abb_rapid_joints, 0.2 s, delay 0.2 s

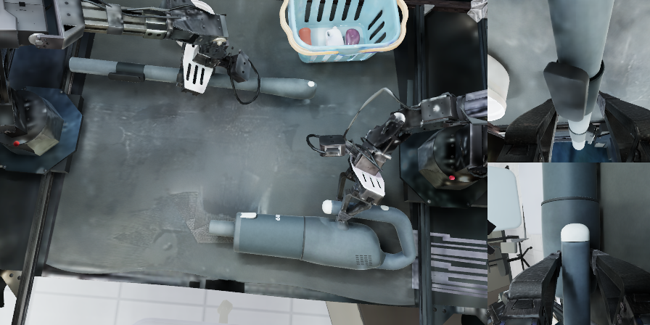R joints -4 -16 65 77 45 -51, -141 -220 99, -68 37 -63, 67 -5 -75, 30. L joints 20 26 4 7 82 19, 151 144 61, 0 40 -92, -100 4 2, 38. Camera -265 -30 906, 25 2 -97, 8 -100 1
T_ROB_R: MoveAbsJ [-4.1,-16.1,65.0,77.4,45.2,-51.3], vmax, fine, tool0;
T_ROB_R: g_MoveTo 29.7;
T_ROB_L: MoveAbsJ [19.7,25.6,3.8,7.5,82.5,19.1], vmax, fine, tool0;
T_ROB_L: g_MoveTo 37.6;

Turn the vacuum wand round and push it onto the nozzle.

T_ROB_R: g_MoveTo 0.0;
T_ROB_L: MoveAbsJ [8.9,6.2,19.6,13.7,81.5,36.1], vmax, fine, tool0;
T_ROB_L: g_MoveTo 0.0;
